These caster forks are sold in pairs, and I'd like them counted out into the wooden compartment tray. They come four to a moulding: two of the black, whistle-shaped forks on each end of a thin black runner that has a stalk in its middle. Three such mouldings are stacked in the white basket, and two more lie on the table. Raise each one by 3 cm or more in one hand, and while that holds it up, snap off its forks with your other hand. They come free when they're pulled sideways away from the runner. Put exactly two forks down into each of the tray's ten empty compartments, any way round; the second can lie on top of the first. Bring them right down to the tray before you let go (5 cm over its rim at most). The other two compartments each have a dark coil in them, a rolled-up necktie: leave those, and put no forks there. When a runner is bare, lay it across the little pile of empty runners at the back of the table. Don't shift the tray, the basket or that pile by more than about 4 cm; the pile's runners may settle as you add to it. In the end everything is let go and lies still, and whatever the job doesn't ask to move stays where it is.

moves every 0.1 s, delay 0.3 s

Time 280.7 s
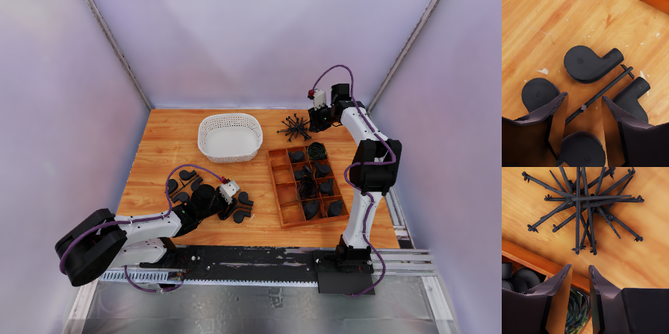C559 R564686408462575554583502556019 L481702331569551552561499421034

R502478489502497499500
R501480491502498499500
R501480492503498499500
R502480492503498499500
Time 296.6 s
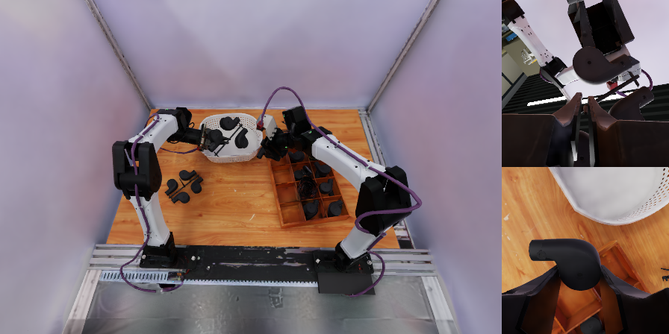C559 R513675372436568537542490590040 L477653366597522490518461590004

R531531506490486485490
R525525498490489489490
R521525492491491491490
R517523489492493493490
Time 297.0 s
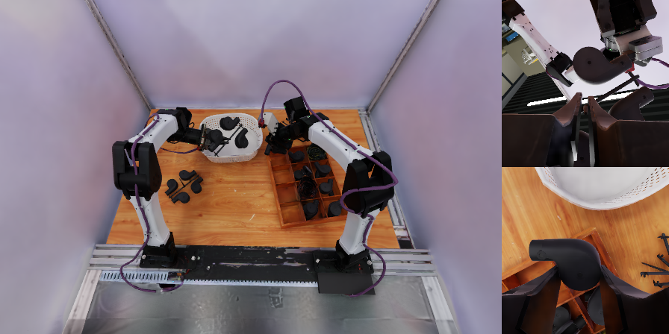C559 R521682381443577528531488594040 L477653366597522490518461590004

R515523490493494495490
R514523492494496496490
R514520492494497496490
R512517492494497497490
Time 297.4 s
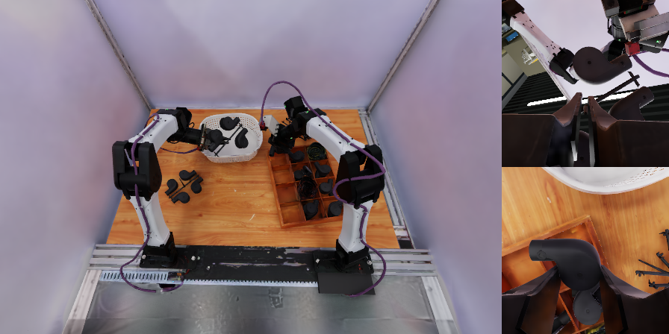C559 R524688384448582522523489597040 L477653366597522490518461590004

R511517492494497497490
R511518492494497498490
R511516493495498498490
R511513493495498498490
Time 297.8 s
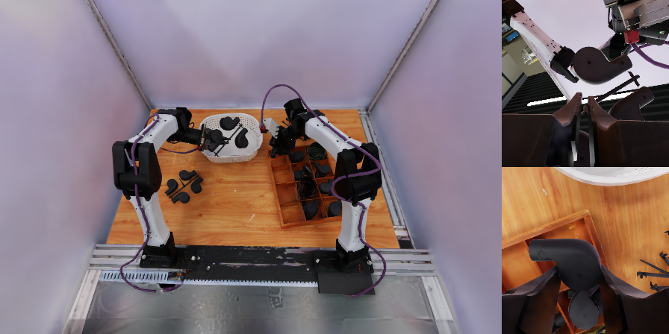C559 R526692384450584520520489597040 L477653366597522490518461590004

R510510493495498499490
R509510492495498499490
R508508492495499499490
R507506492496499499490
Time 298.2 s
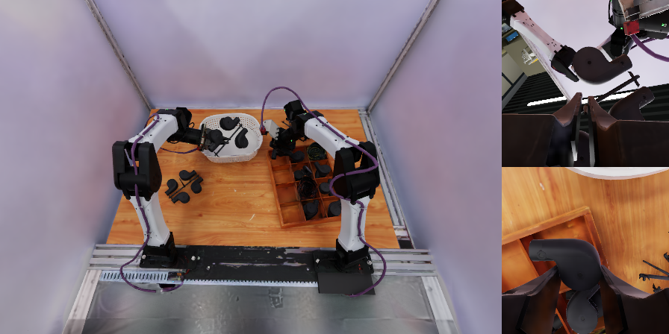C559 R527694385451585519519490598040 L477653366597522490518461590004

R507505491496499500490
R507505491496499500490
R506505491496499500490
R505505491495499500490
R502505490495499500490
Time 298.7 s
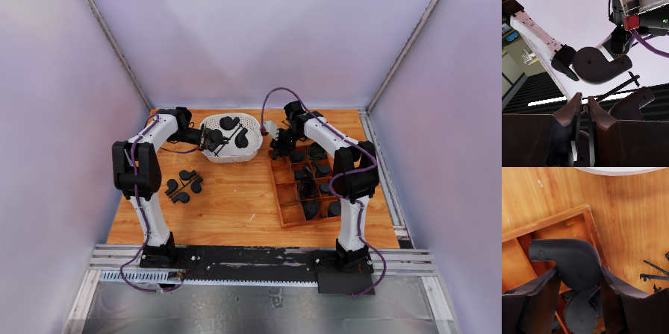C559 R528695385451585518519490598040 L477652366597522490518461590004

R500504490496499500490
R498503493497499501490
R498503495
R498501497
